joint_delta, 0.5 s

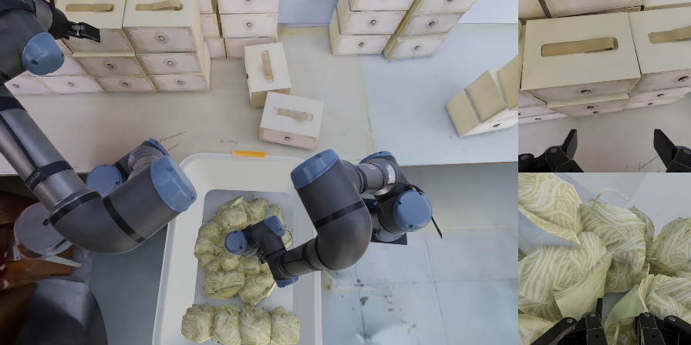R joints 29 -134 -117 -35 98 170, -130 -36 -181, 1 -31 -95, -80 -58 18, 34. L joints -45 -53 -111 -85 70 42, 375 529 411, 47 -1 -88, -2 -100 0, 87. Camera -200 -15 1087, 31 2 -95, 9 -100 1

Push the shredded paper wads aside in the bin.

R490491499523488483467
